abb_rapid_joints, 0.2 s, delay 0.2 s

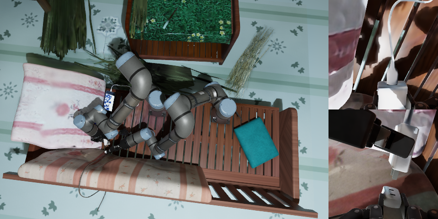R joints 38 -142 -94 35 82 93, -376 528 99, -46 82 -36, 17 -31 -93, 27. L joints 46 -98 -120 -56 115 116, -305 565 95, -23 -35 -91, 36 -90 26, 38. Camera -464 137 1750, 25 3 -97, 12 -99 0
T_ROB_R: MoveAbsJ [37.7,-142.3,-93.9,35.4,82.2,92.8], vmax, fine, tool0;
T_ROB_R: g_MoveTo 26.5;
T_ROB_L: MoveAbsJ [46.1,-98.2,-120.3,-56.4,114.5,115.6], vmax, fine, tool0;
T_ROB_L: g_MoveTo 37.5;

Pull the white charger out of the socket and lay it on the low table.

T_ROB_R: MoveAbsJ [38.1,-142.5,-93.5,34.8,81.3,92.8], vmax, fine, tool0;
T_ROB_R: g_MoveTo 41.5;
T_ROB_L: g_MoveTo 0.0;
